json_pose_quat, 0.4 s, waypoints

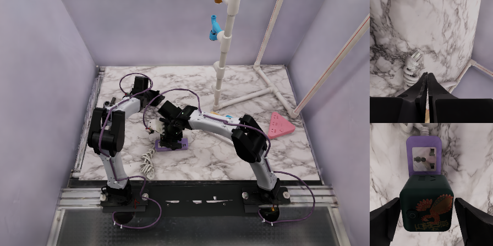R 249 103 66, -2 46 -89, 100 5 0, 78. L 479 159 90, 65 -26 -71, 66 -26 70, 0. Camera -168 44 968, 49 0 -87, -1 -100 0
{"right": {"position": [0.249, 0.103, 0.066], "rotation": [0.171, -0.668, -0.705, -0.165], "gripper": 0.078}, "left": {"position": [0.479, 0.159, 0.090], "rotation": [0.316, 0.764, 0.520, 0.213], "gripper": 0.000}}

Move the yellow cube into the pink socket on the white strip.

{"right": {"position": [0.250, 0.097, 0.089]}, "left": {"position": [0.478, 0.159, 0.090]}}
